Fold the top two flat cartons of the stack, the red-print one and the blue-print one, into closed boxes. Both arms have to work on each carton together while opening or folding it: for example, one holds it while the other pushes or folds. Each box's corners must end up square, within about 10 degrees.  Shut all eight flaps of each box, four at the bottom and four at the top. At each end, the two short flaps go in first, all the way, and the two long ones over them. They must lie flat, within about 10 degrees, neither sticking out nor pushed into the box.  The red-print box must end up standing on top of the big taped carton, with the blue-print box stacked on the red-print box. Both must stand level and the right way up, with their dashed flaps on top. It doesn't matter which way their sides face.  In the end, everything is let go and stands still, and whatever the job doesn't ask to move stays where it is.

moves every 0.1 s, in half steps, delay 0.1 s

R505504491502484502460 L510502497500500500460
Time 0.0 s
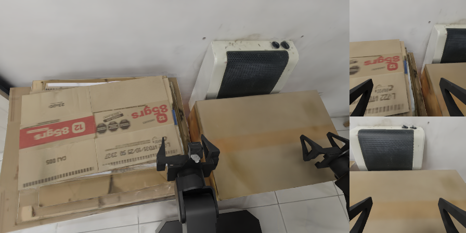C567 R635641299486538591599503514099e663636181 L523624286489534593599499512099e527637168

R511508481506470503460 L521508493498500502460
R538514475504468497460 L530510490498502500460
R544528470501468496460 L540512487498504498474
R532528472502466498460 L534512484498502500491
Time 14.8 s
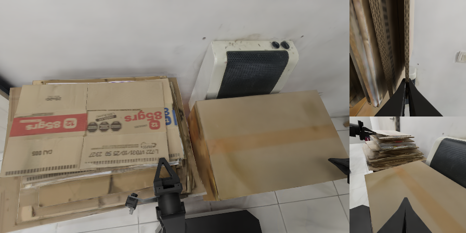C567 R647647280408520535535499594000e711609199 L511641274482520596498402520004e508628152

hold
L500502500500500500537
L500502500500500500537
L500500500500500500529
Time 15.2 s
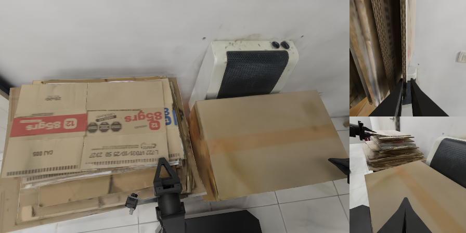C567 R647647280408520535535499594000e711609199 L511641274482521596498402521021e508628152

L502496500500500500509
L502496500
L502494502
L502494502
L506486473
L511478445
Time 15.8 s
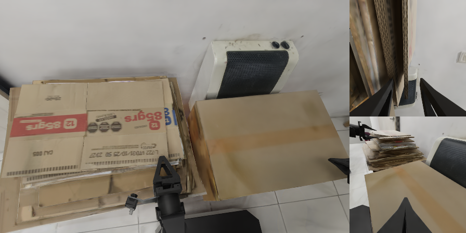C567 R647647280408520535535499594000e711609199 L511642274481521596498402521039e508627150

L516474424
L506476452
L468476484502498500500
L431480501502494502500
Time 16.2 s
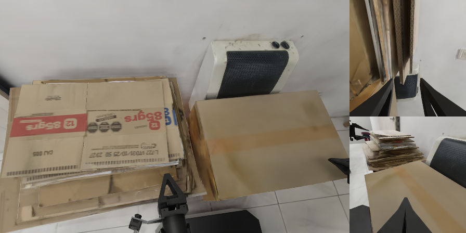C567 R647647280408520535535499594000e711609199 L514641262482524596497403523039e508624141

L421482501499492504500
L423490502497492504500
L423496502498492502500
L423500502496492503500
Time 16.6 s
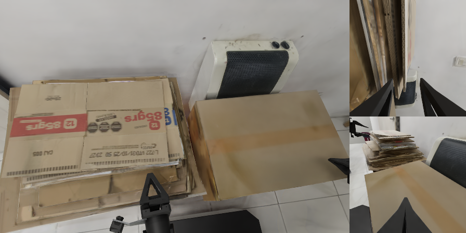C567 R647647280408520535535499594000e711609199 L502638262478523595497403523039e504621140

L419500499496492503500
L419498501496492501500e491496505
L419496501497490504500e499502506
L419492503500488502500
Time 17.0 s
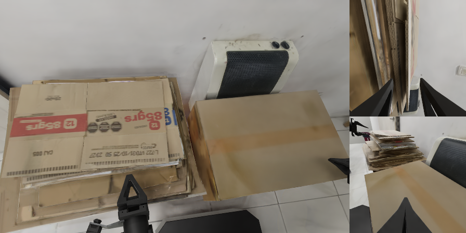C567 R647647280408520535535499594000e711609199 L488640260475527593497404528039e500619139

L425492506500492502500
L425492506498492502500
L445490507499494504500e504508515
L457488508502494502500e514516516
